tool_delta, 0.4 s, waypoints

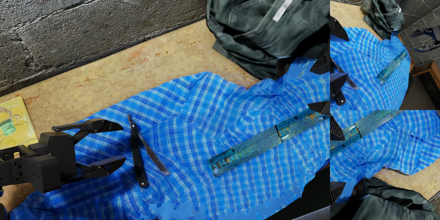R 297 748 277, -40 91 12, 16 -6 99, 67. L -87 748 167, 84 45 29, 8 43 -90, 53. Camera 865, 0 95 30, 100 0 0

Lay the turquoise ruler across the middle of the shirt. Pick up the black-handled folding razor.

R485487513511481472499 L497499522455484541499
